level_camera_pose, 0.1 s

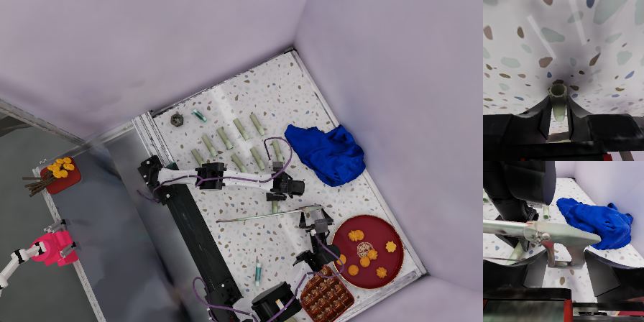R 279 1316 20, -14 12 98, 98 -12 15, 71. L 143 1421 69, 1 100 0, 100 -1 5, 26. Camera 1434, 0 99 16, 100 0 0
R570829255486512598598488515071 L536855267501600500600499505026

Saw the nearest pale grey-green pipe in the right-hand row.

R570829255486512598598488515030 L536853267502600500600498505000
